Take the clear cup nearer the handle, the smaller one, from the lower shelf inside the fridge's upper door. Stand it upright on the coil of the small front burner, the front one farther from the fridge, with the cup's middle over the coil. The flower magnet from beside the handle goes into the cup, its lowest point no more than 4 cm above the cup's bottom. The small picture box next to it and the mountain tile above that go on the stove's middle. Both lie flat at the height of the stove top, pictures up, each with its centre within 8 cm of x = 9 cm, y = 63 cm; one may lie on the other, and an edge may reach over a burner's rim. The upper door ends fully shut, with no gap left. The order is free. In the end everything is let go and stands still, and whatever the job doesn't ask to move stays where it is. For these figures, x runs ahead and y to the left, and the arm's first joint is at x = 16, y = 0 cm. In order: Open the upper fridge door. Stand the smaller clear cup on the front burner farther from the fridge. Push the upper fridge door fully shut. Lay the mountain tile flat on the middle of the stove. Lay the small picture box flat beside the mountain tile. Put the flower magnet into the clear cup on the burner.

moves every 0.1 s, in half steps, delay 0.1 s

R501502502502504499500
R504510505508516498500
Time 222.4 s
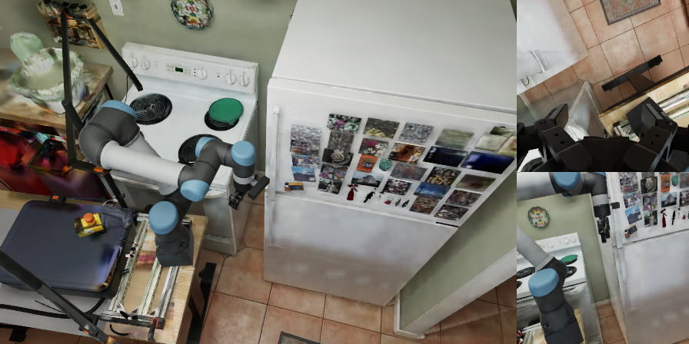C554 R488795433498600500440498420085

R511522510516532497500
R517536514527554496500
R526548519538574496500
R537556523547594496500
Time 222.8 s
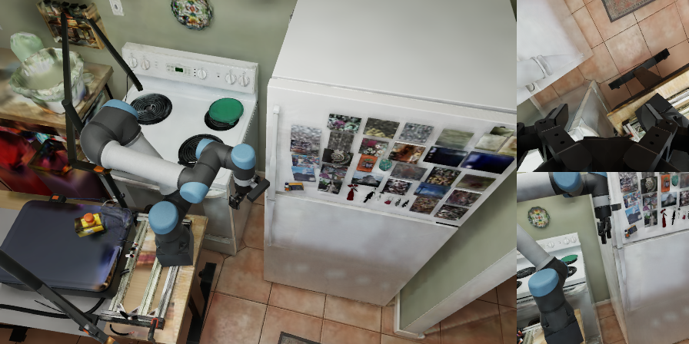C554 R490797434500600505431504428085

R546558523556610498500
R554556521564622501500
R560552516572628504500
R566542509576630507500
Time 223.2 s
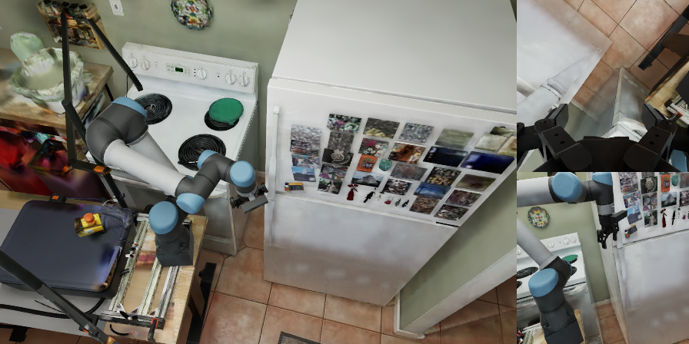C554 R495803437508596526408517465085

R569532501578626508500
R568522495577620509500
R563514489575608510500
R556508483568594509500
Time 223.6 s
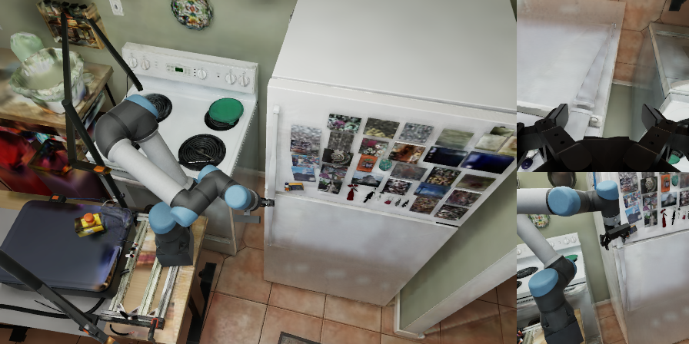C554 R503807437525585546404517522085

R544504482559576508500
R533502485545556506500
R521502488530536504500
R510504493517522503500
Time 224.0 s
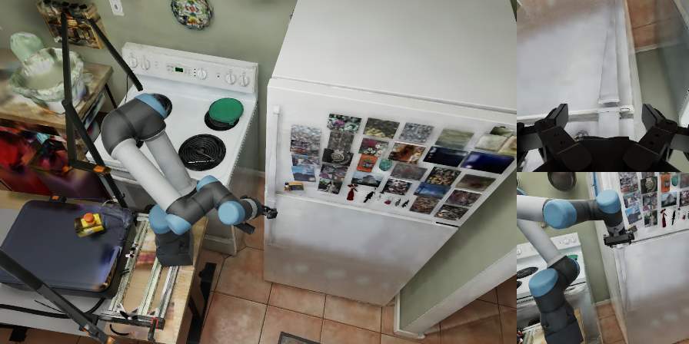C554 R509807435539574554416506554085

R505504497510512502500
R502506499505506502500
R500506500
R498506501
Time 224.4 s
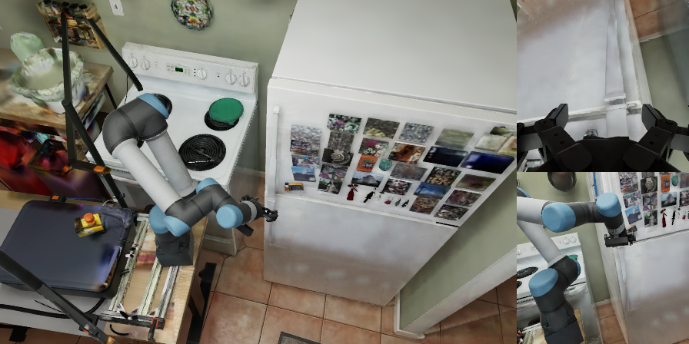C554 R510807434544571555421501561085

R498504501
hold
hold
hold
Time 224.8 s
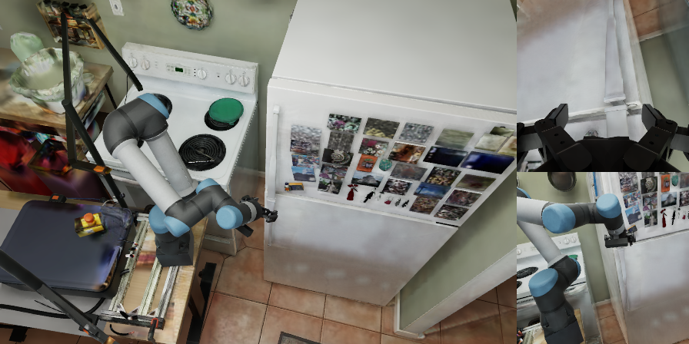C554 R510808435544570556422500562085

hold
R502494510500498500463
R507490521500498500463
R512486530500500500463
R517480536
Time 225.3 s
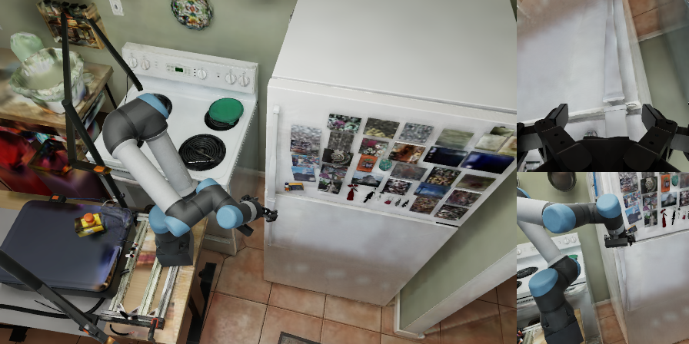C554 R510808436543571556421499562080

R518478540499500498474
R519476542499500498487
R518478538
R516482539
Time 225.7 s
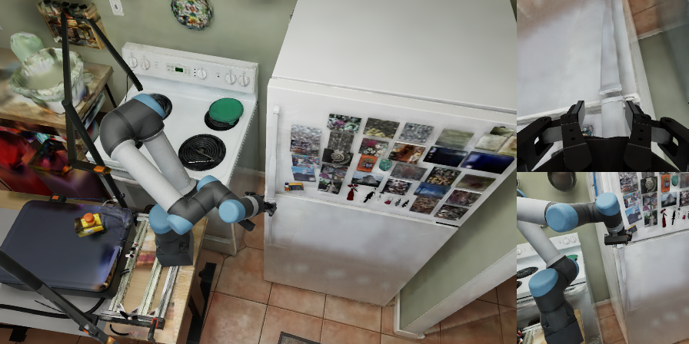C554 R512806440543571556421499562048

R514486540
R512490536
R511492533
R508494527500500500492
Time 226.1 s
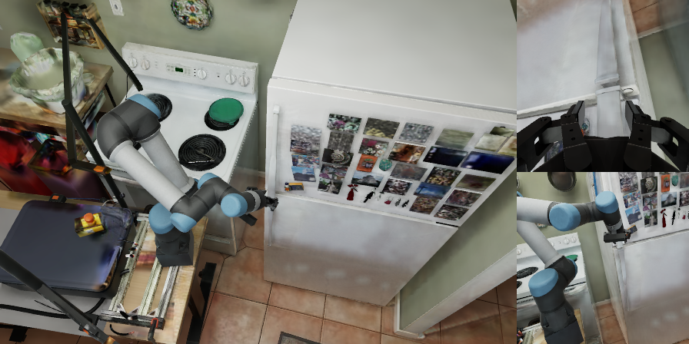C554 R514804444544571556421500562048

R507496519500500500492
R504498514500500500487
R502498508500500500487
R503498505500500500493
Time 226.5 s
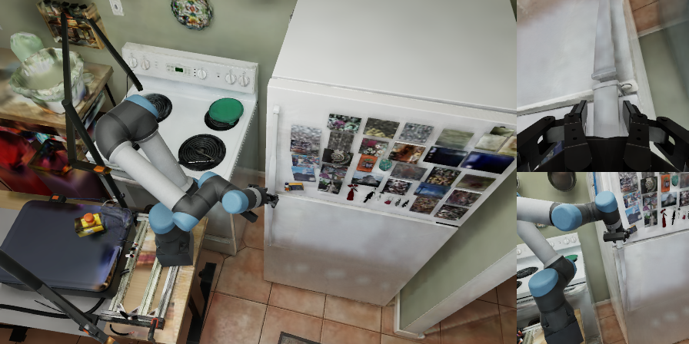C554 R514804447544571556421500562041

R502500504500500500495
hold
hold
hold
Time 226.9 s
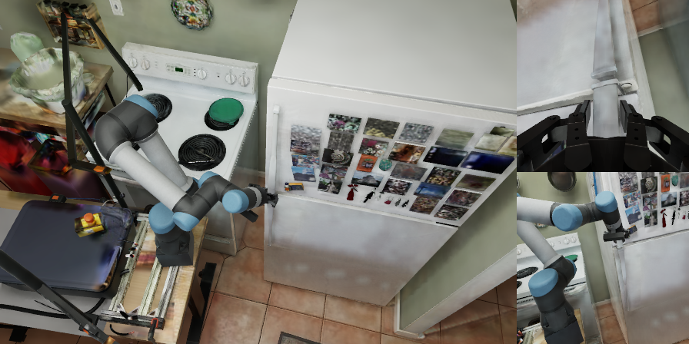C554 R515804447544571556421500562035

hold
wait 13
R500500500500500500495
R500498500500500500495
R500498500500500500495
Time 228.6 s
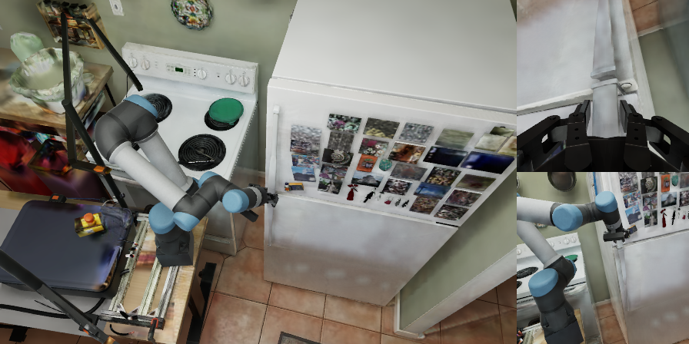C554 R515804447544571556421500562035

hold
hold
hold
hold
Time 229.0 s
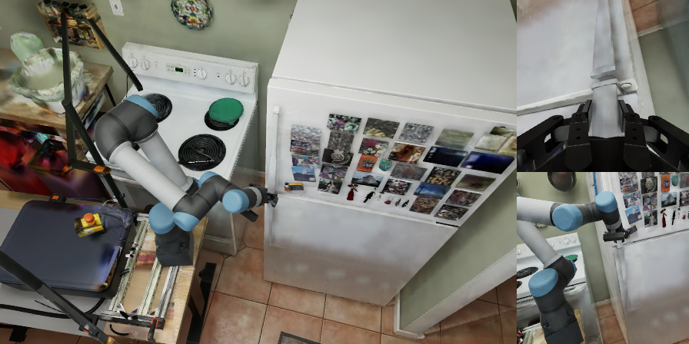C554 R515804447544571556421500562030

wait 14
R500500500500500500494
R500498500500500500494
R500498500500500500494
hold
hold
hold
hold
hold
hold
hold
hold
R500500496
R498500492500498500490
R498500481500496500490
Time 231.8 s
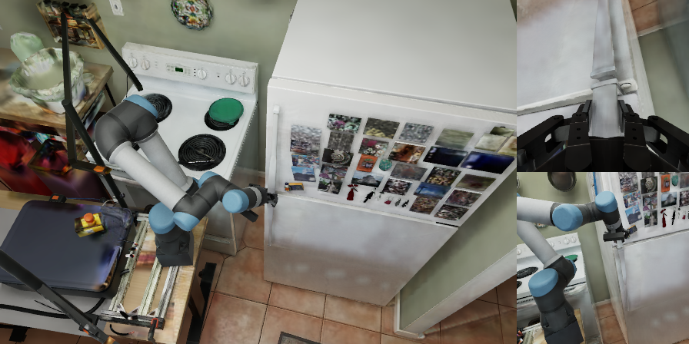C554 R515804447543571556421499562029

R495500469500494500490
R494498463500494500490
R493498457500492500490
R494498454500492500490
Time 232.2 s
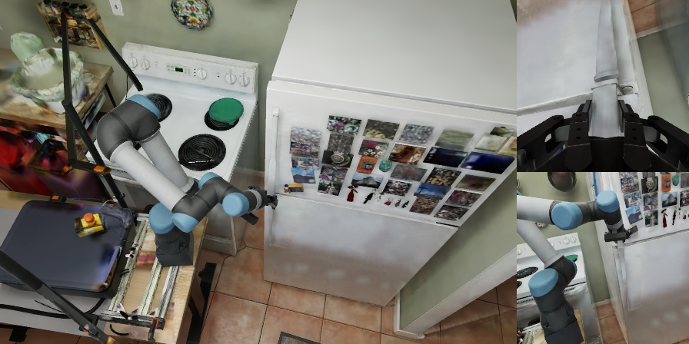C554 R514804444542571557420500560029

R495500452500492500490
R495500452500492500490
R495500450500492500490
R495498450499492498490
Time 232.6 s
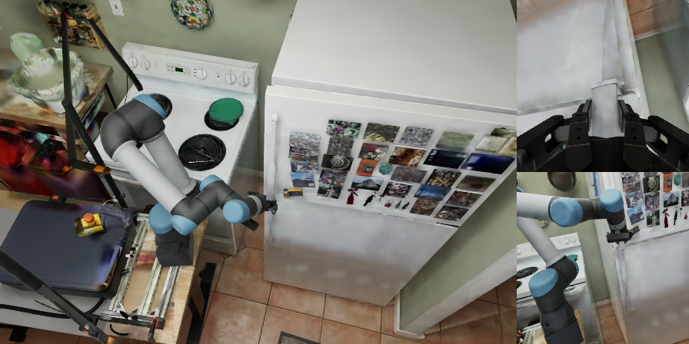C554 R513804439540571558418499557030

R495498450499492498490
R495500450500492500490
R497500460500494500490
R497500460500494500490
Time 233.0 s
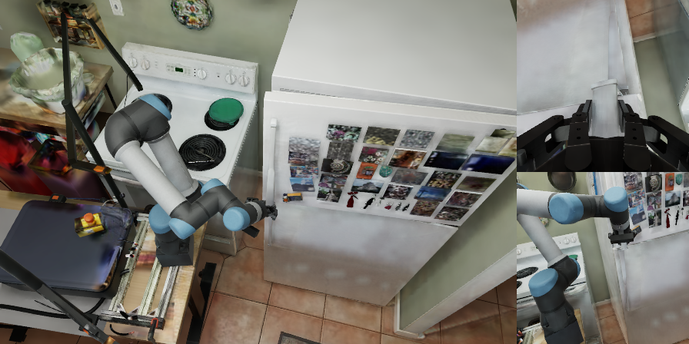C554 R513804433539570559416500555029

R499500459500494500490
R497500455500492500490
R498500453500492500490
R497500451500492500490
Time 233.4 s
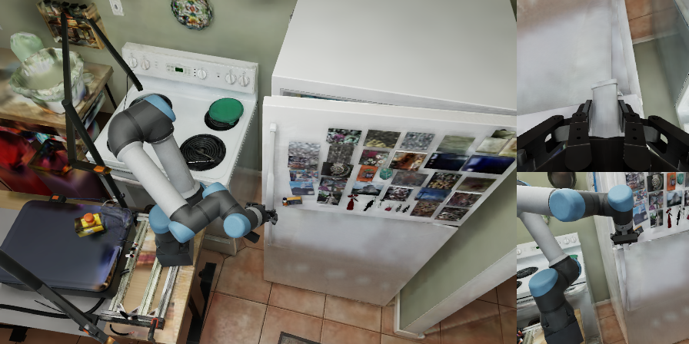C554 R512804428537570560415500553029

R499500450500492500490
R499500450500492500490
R499500450500492500490
R499500459500494500490
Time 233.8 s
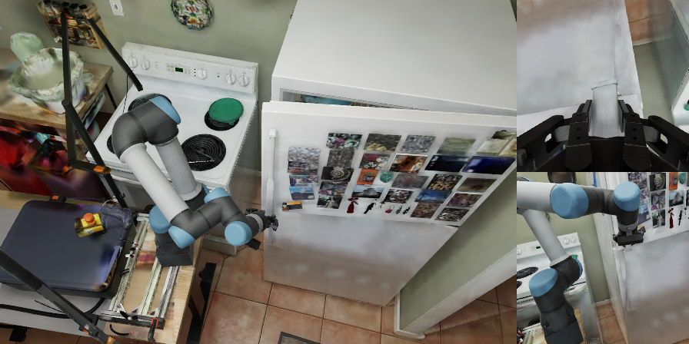C554 R512804422535570562413500550029

R499500459500494500490
R501500458500494500490
R500500456498492501490
R501500453498492501490
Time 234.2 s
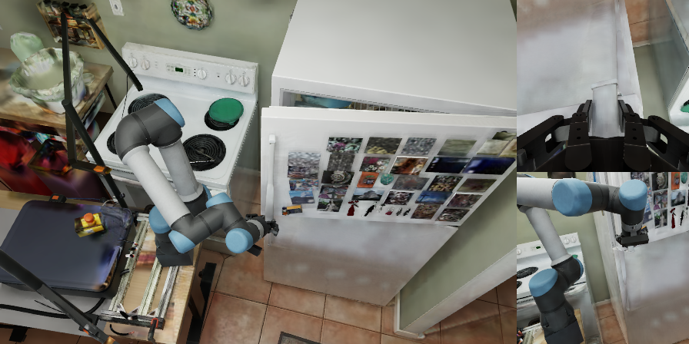C554 R512804417534570562412500547029

R502500451498492501490
R502500451500492500490
R501500449500492500490
R501500449500492500490
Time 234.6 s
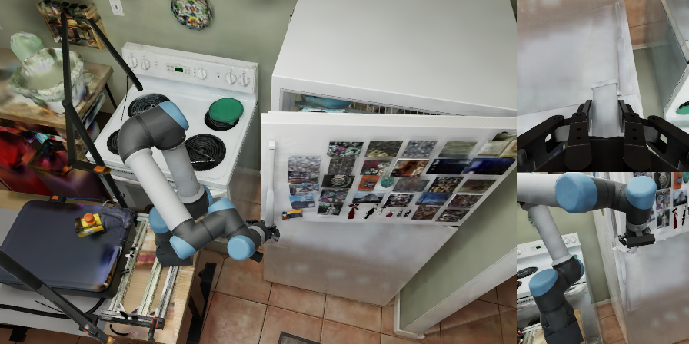C554 R512804412531571563410500544029

R501500458500494500490
R502500457500494500490
R502500457500492500490
R503500454500492500490
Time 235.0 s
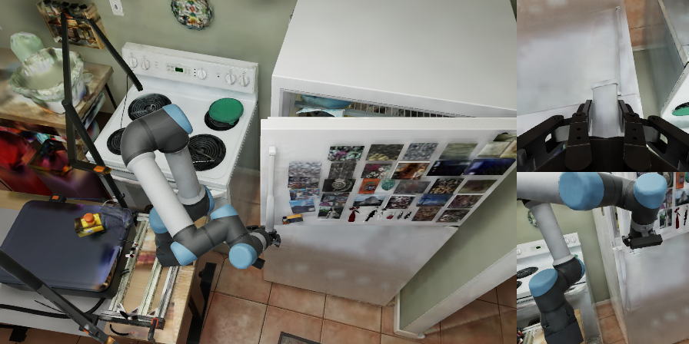C554 R512804406530571564409500542029

R503500450500492500490
R503500450500492500490
R505500449500492500490
R505500449498492501490
